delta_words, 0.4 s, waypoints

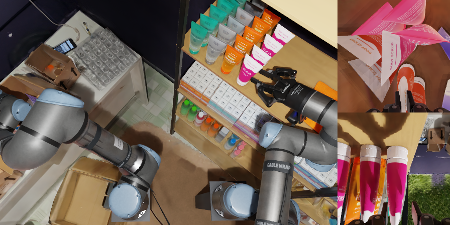R 287 801 378, -67 36 65, -67 7 -74, 36. L -597 1320 340, 24 95 -18, -53 28 80, 12. Camera 1463, 1 95 31, 100 -1 0

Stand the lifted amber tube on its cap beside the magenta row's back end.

R left 34 up 13 near 58 tipnear 6 ccw 10 tipright 3 open 12 L left 5 up 24 away 6 tipaway 2 tipleft 1 close 12
